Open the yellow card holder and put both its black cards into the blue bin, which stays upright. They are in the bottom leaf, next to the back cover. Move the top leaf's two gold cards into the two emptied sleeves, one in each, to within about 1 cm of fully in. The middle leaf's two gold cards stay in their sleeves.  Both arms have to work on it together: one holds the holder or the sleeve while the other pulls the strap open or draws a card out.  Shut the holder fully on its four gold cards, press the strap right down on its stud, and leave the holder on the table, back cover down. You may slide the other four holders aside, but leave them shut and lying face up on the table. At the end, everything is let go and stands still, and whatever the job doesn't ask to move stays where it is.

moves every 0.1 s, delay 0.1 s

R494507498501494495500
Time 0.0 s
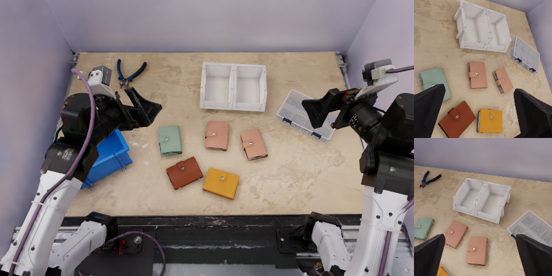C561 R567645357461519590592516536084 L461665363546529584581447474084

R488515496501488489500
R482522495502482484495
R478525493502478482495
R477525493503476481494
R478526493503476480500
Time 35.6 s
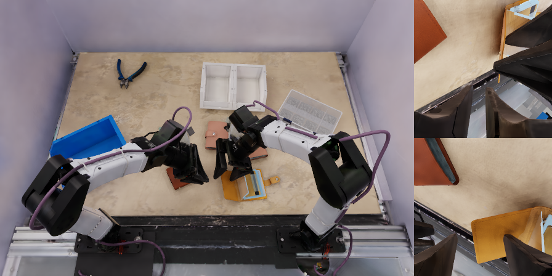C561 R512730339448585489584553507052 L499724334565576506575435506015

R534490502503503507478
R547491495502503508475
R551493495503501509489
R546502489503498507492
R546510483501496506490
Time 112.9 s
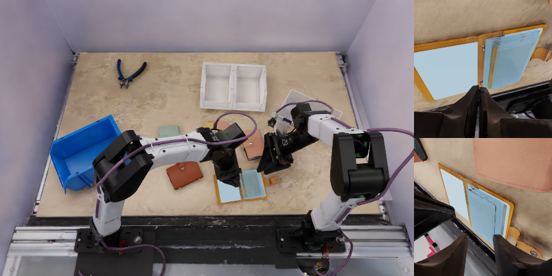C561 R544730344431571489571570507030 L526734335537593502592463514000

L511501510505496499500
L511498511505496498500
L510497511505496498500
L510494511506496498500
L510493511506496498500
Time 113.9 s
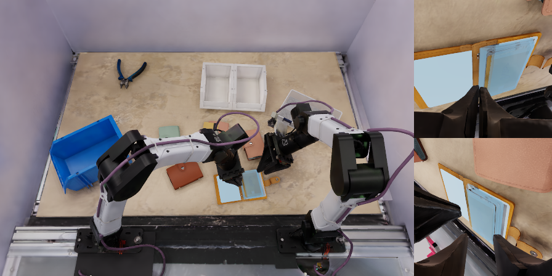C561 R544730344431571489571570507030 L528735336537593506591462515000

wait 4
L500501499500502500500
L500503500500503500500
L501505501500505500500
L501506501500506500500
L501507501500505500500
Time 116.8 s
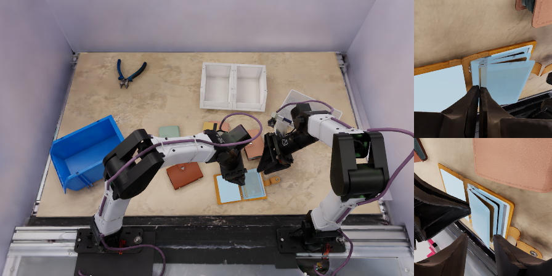C561 R544730344431571489571570507030 L530738338539592506591461511000

L498501499
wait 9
R497502500
R493505499
R490508499
R488509498
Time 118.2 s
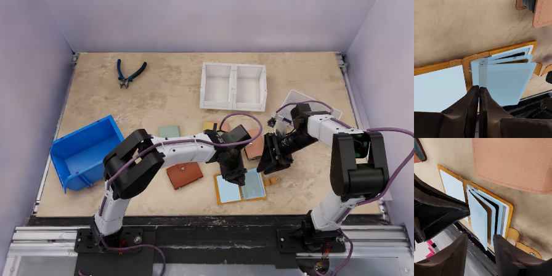C561 R543730344431571489571570508030 L530738338538592506591461511000

R489508500
R490508502
R493505503
R495503502
R496498502
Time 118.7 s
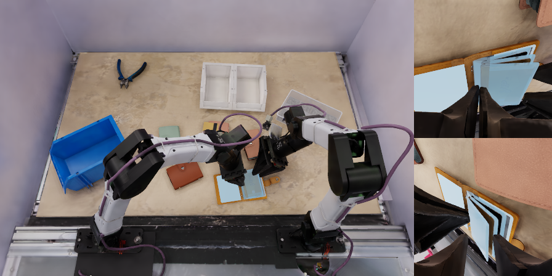C561 R540733343431572489571570508030 L530738337538592505592462511000

R495493501
R493490500
R492486500
R491483501 L502498502
R491480503 L502498502
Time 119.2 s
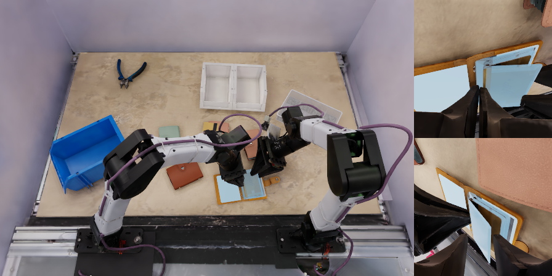C561 R539733343431572488571570507030 L529739337537593505592462511000

R493481504 L502498502
R495483505 L502498502
R497487506 L502498502
R497488506 L502498501
R497488506 L502498501
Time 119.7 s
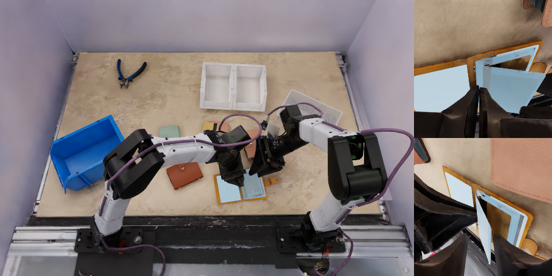C561 R537731342431572488571570507030 L529739337537593505592462511000

R497489506503501500500 L502498501
R498490505503501500500 L502499502
R499493503 L502498502
R500498501 L502498502
L502498501
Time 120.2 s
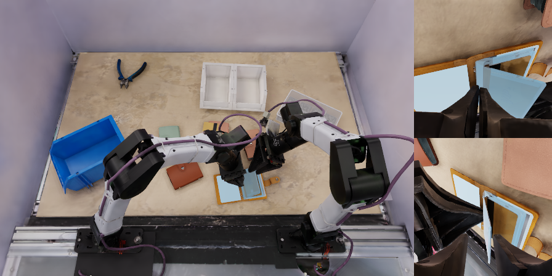C561 R536728344431571490571570508030 L529739337537593505592462511000

L502498501
R500502500 L502498501
L502498501
L502498501
R501502500 L502498501
L502499501
L502499501
L502499501
L502499501
L502499501
L502499501
L501499501
L501499501
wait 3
L497486500500500497500
L493473499501500493500
L479469496501500490500
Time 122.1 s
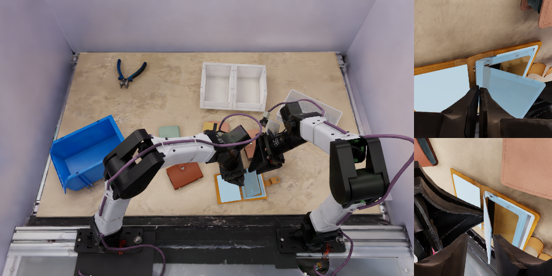C561 R536728344431572490571570507030 L530738337538592505592462511000

L466468492501500487500
L460478490500501489500
R497501499500500499506 L458489488500502490500
R493502499500500498506 L458496486500503490500
R491503498500500497500 L453498483499504489500
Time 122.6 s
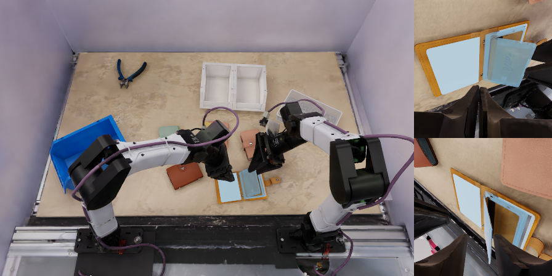C561 R536728344431572490572569507033 L519728337550586510585449512000

R488502498501500495500 L452495484500504488500
R487500500502501493500 L454492485501504487500
R487498501502501492500 L455493483501505487500
R480495502503502491500 L469497484500506491500
R473492504505502490500 L483501486499506494500
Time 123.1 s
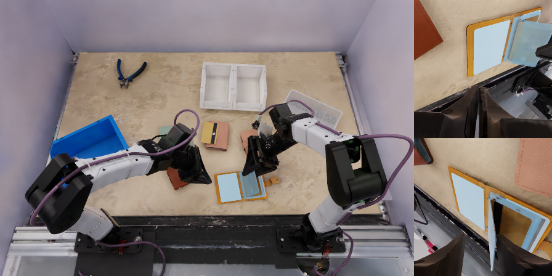C561 R532730341437577486576564508035 L501725334561578513577438513000

R466491505506503491500 L495504486498506497500
R465492506506504492500 L496508486497505499500
R476493509506505495500 L495510486497504500500
R479494510505506497500 L494510486497504500500
R481495510504505499500 L494509488497503501500
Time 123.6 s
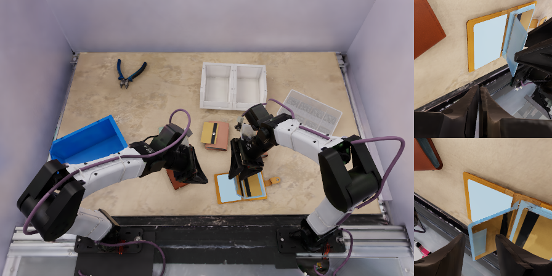C561 R521729338446583486583555511035 L500724333564576512575435510000

R482495509504504500500 L497503493
R488492509504503502500 L500499498
R495490509503503502500
R500488509503502503500
R501486508503502503500
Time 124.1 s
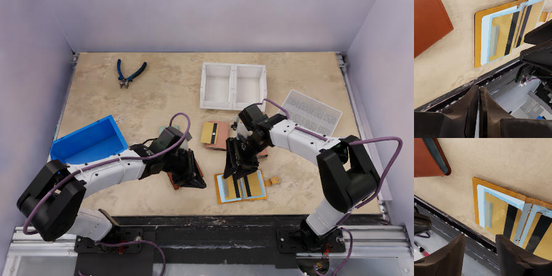C561 R518728339447584488584554509035 L499725331564576509575435510000

R502484507503501504500
R503483505503501504500
R502481504503500505500
R500481504504500505500
R499483504504499505500
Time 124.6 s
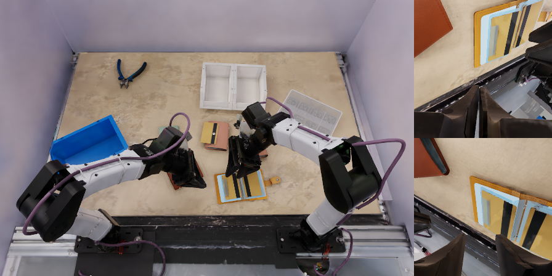C561 R520727339447584488584554507035 L499725331565576509575435509000

R497486504504499504500
R497487504504499504500
R497487505504499504500
R497487505504499504500
R497488505504499504500
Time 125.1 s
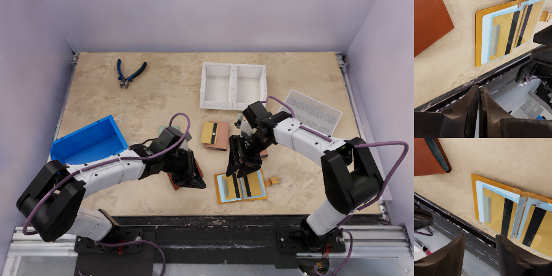C561 R520726340446584489583555507035 L498725331564576508576435510000

R498492503502500503500
R499497501
hold
hold
hold
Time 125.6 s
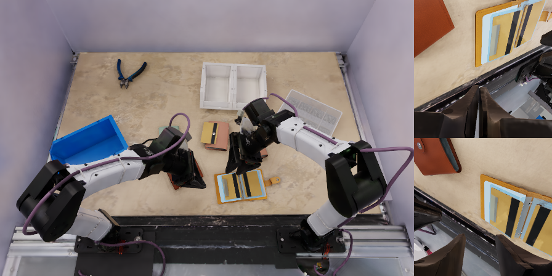C561 R519723341443582491581557509035 L498726331564576508576435510000

hold
hold
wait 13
R509506497500500506493 L514505502500501499500
R517511495499500512493 L528511503
R517512493499500512494 L527511504
